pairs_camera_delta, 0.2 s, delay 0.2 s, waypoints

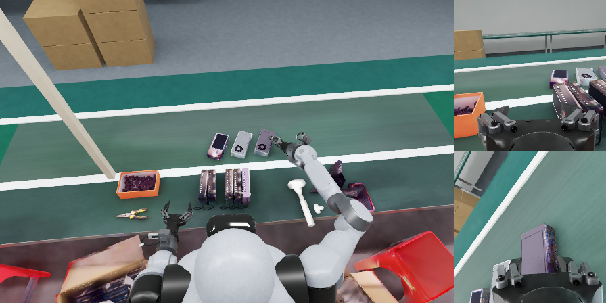R 243 -58 1494, -35 -26 90, 69 58 44, 60. L -207 220 1223, 9 -63 77, 100 6 -7, 90. Camera 1256, -2 -57 -82

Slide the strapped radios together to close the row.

R: position x=-42 y=+19 z=-97 rotation rx=-2.1 ry=+7.0 rz=-10.8 grip=-7
